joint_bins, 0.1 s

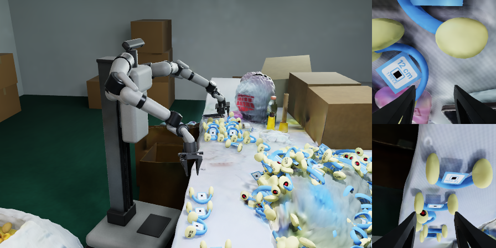R joints -65 63 -82 -96 -35 8 -58, 454 -357 118, 21 -34 -92, 85 52 0, 43. L joints -10 83 -21 -74 -17 -8 -45, 347 649 51, 17 25 -95, -96 -17 -21, 44. Camera 881 -1586 820, -33 88 -34, 94 35 0

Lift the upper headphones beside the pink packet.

128 128 128 128 128 128 128 124 128 122 131 133 122 126 127 126
